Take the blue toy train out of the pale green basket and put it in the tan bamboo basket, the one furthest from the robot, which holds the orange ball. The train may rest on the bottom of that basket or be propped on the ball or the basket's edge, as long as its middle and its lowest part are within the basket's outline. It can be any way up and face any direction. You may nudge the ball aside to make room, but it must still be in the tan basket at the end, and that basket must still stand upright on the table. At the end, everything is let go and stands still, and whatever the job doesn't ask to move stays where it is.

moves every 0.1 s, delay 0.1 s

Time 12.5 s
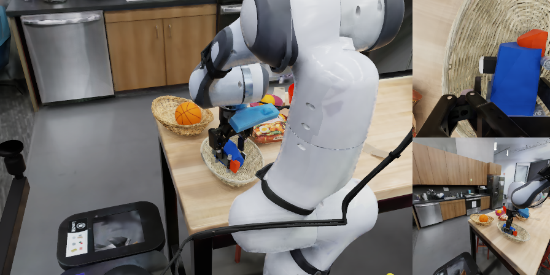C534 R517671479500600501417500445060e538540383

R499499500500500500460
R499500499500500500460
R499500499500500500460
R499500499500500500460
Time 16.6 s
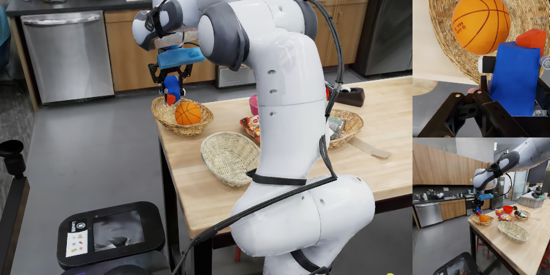C534 R471647537497598517406503465057e522558420

R496502512499503498490
R496501512499503499490
R497501511
R499500508
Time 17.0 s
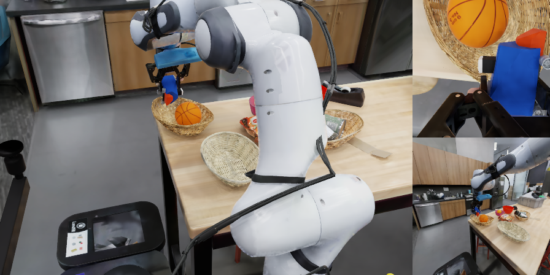C534 R469648540497599517406503466057e521560422

R500500506
R501499504
R502499503
R502499502
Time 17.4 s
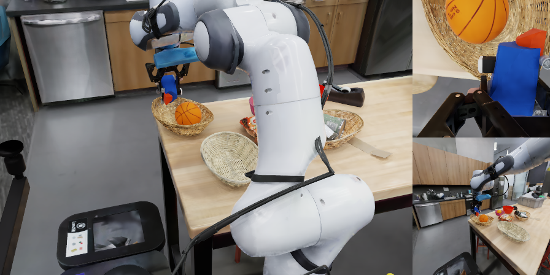C534 R468648541497599517406503466057e520562423

R502499501
R502499502
R502499502
R501500502
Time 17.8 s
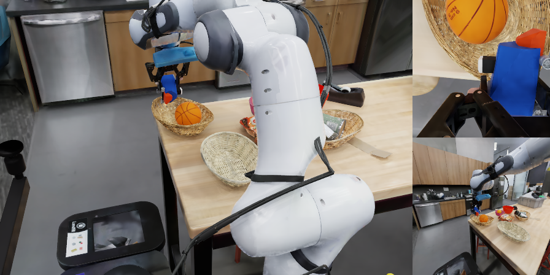C534 R469648541498599516406504467057e520562423

hold
hold
hold
hold
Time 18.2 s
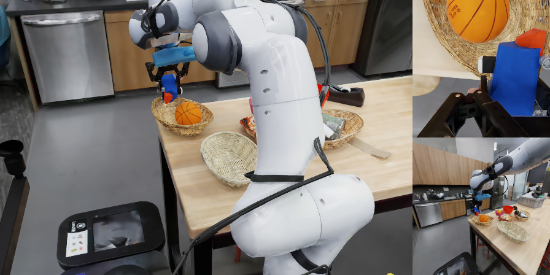C534 R469648541499599516405504468057e520562424

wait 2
R500510498507500502490
R499521497514500504490
R502530493519500505490
R507531484518501505490
R510523479515501505490
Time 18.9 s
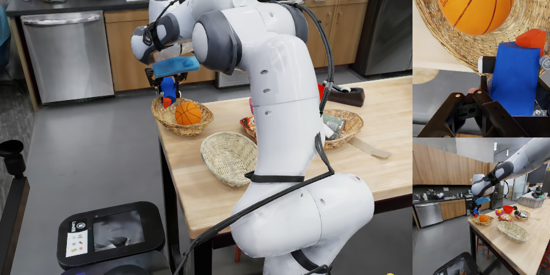C534 R467656545495595531405506469057e520561422

R512514477509500504490
R512508478505500502490
R511505480503500501490
R509504483
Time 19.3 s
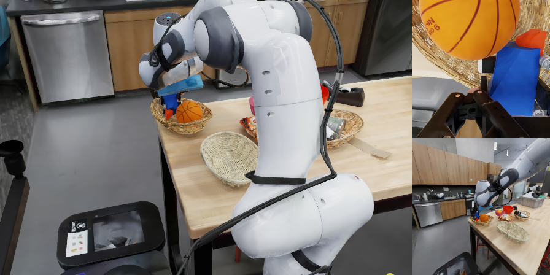C534 R469662542494593537405506469057e521559420

R507503485
R506504487
R506505488
R506506488
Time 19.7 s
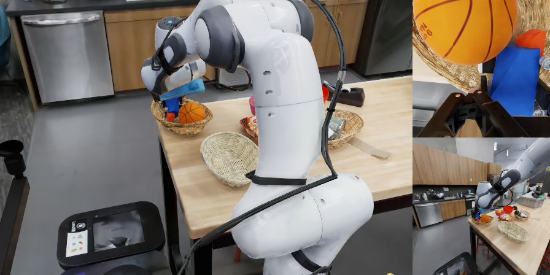C534 R470664540494592538405506469057e521558419

R505505489
R504503490
R503501491
R503500491
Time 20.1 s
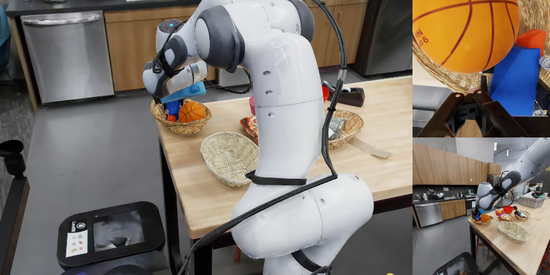C534 R471665540494592538405506469057e521558419

R503500491
R503500491
R502499493
R501499495
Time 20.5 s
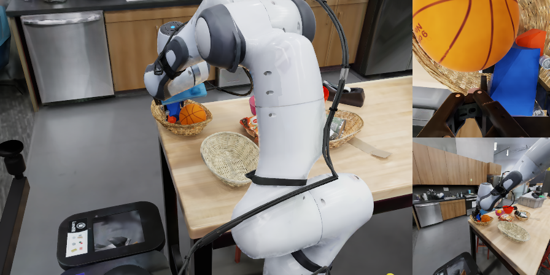C534 R471665538493592539405506469057e521558419

R501498498
R500498500
R500498502
R500498503
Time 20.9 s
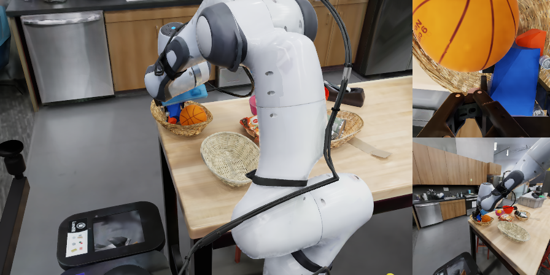C534 R472665537493592539405506469057e522557418

R500499502
R500499502
R500500502
R500500502
R500500502
R500500502
R499500502500500500514
R499500502500500500511
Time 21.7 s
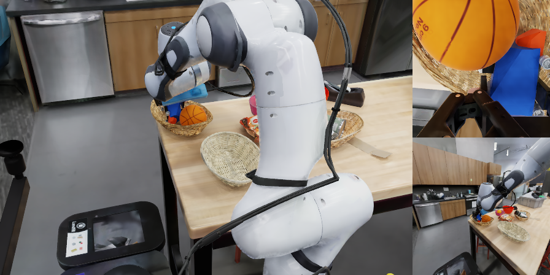C534 R472665537493592539405506470057e522557418

R499500502500500500511
R500500502500500500506
hold
R500502500
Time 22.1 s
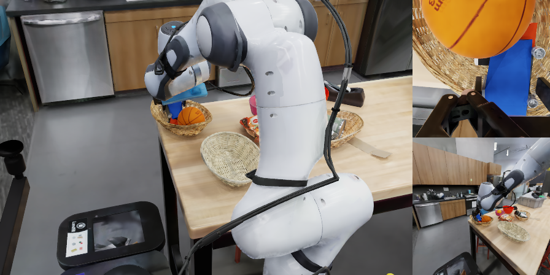C534 R472664538493592539405506470068e522557418

R500503500
R500503500
R500502500
R500502500
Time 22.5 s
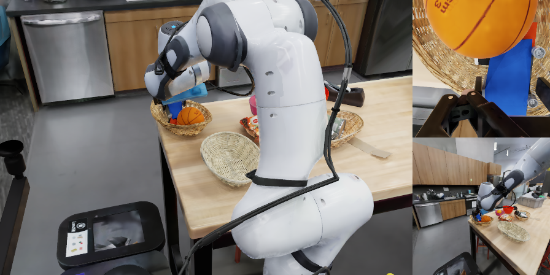C534 R472664538493592539405506470068e522557418

R500502500
R501491496499500500520
R501479492499500500520
R502460488499500500517
R502442484499500500508
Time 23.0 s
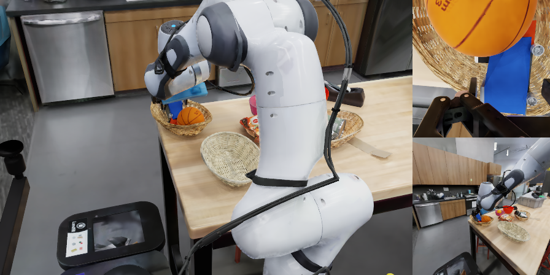C534 R472662538493592540405506470087e523555416

R502428483
R501422483
R501443485
R500467488
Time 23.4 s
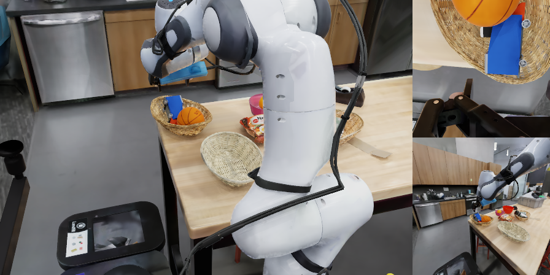C534 R473641536495591541405507471088e525550409

R499489490498498502500
R498500492498498502500
R497503493497498502500
R497502493498498502500
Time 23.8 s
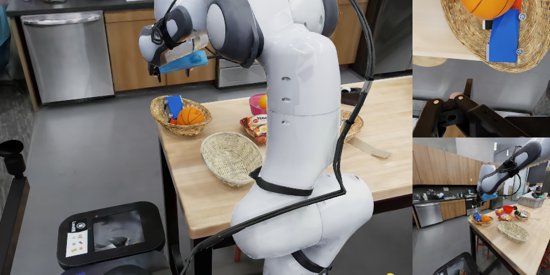C534 R473638535494591540405507471088e526549406

R498501494
R500500496
R500499497
R501498498
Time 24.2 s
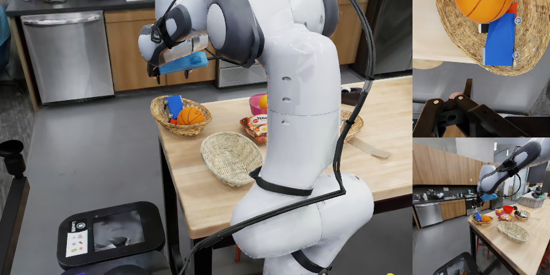C534 R472639534493592539405505469088e526549406

R501498498
R501498498
R500498499
hold
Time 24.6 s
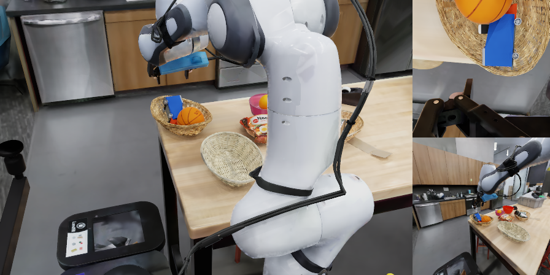C534 R472638533493592539405505469088e527548406

hold
hold
hold
hold
